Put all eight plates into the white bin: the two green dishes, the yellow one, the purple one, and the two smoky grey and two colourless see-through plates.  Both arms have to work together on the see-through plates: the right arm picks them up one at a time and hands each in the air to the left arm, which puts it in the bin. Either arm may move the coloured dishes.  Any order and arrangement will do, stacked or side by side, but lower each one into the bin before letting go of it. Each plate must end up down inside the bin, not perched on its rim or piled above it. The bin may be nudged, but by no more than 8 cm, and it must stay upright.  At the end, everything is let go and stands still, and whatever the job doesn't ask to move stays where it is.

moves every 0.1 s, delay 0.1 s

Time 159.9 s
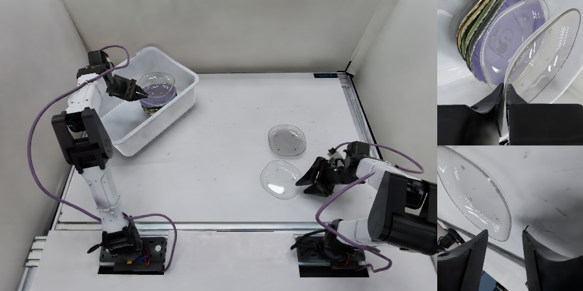C559 R567707332446579528569561461038 L427683416527581552536441572004

R495508510 L499521499496501500496
R495507510 L499520499496501500496
R497504509 L499520499496501500496
R499502508 L499520499496501500496
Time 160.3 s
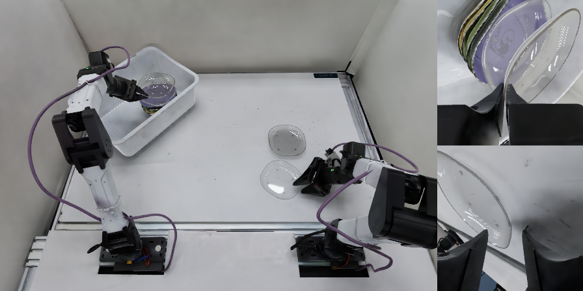C559 R566709333445579528568562461038 L427684416527581552536441572004

R499501507 L499519499496501500496
R499501506 L499513499
R499501505 L499505499
R500501504 L499498500
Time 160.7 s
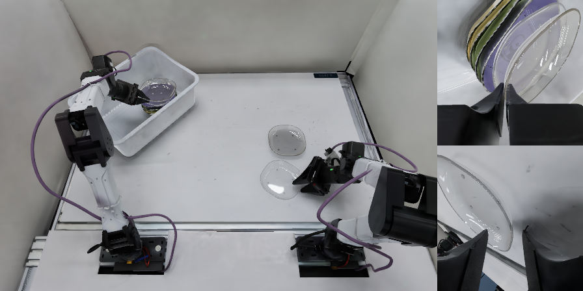C559 R566709334446578530568562461038 L427689416528583548537444574004

R501501503 L500496500
L500496500
L500496500
L500496500
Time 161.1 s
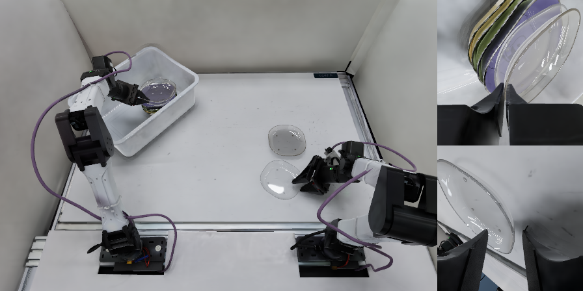C559 R565710334446578530568562461038 L426690416528583548537444574004

L500496500
L500496500
L500496500
L500496500
L500496500
L500496500
L500496500
